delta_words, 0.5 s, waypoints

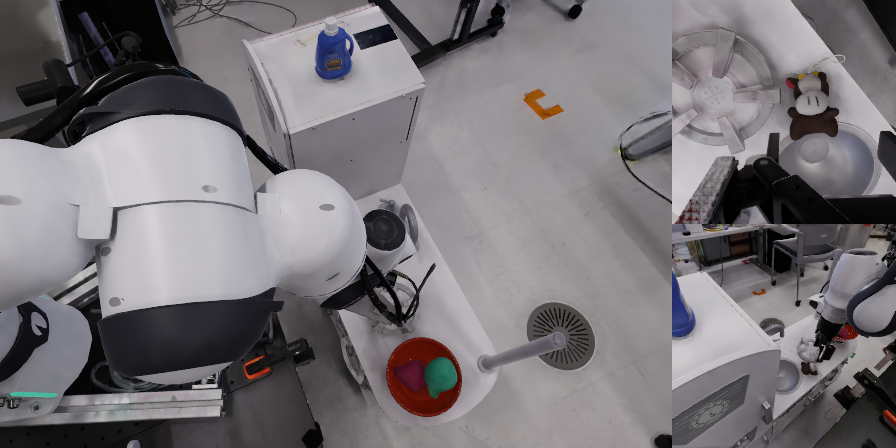R 48 927 289, -6 99 8, -95 -8 31, 72. Camera 1046, 0 91 42, 100 0 0

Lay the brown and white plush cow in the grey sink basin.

R left 2 down 84 away 2 tipaway 1 cw 11 open 1
